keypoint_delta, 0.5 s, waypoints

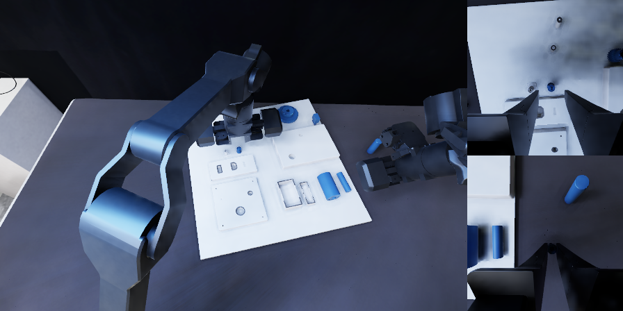R 323 497 254, -7 94 34, 98 0 21, 9. L -8 479 339, -2 98 20, 99 -1 14, 33. Camera 538, -3 85 53, 100 4 0

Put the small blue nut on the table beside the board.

R500501500507500500494500497 L502502501495500500504500501
